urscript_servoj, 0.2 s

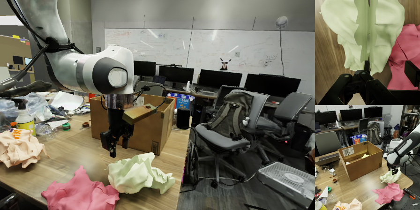R joints -24 -3 11 -155 -1 151 -84, 395 -89 169, 0 -1 -100, -95 31 0, 54. Camera 8 -268 464, 96 13 -26, 16 -98 9
servoj([-0.4131, -0.0535, 0.1943, -2.7057, -0.0220, 2.6436, -1.4654])
rq_move(87)

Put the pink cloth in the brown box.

servoj([-0.3328, -0.1950, 0.2148, -2.8541, 0.0625, 2.6539, -1.6162])
rq_move(88)
